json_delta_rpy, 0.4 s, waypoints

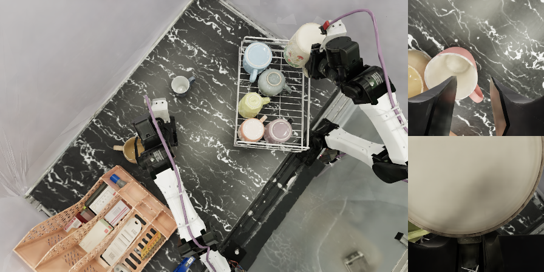R 226 -412 247, 54 -46 -70, -64 -77 0, 14. L 462 50 161, 35 -40 -85, -72 -69 3, 37. Camera 278 68 1057, 9 -10 -99, -78 -62 0

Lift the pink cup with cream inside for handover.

{"right": {"position": {"x": -1.2, "y": 1.5, "z": -1.0}, "rotation": {"roll": 0.2, "pitch": 0.4, "yaw": 0.5}, "grip": 0.01}, "left": {"position": {"x": -13.4, "y": 8.0, "z": -4.6}, "rotation": {"roll": 2.2, "pitch": 2.9, "yaw": -0.6}, "grip": 0.41}}
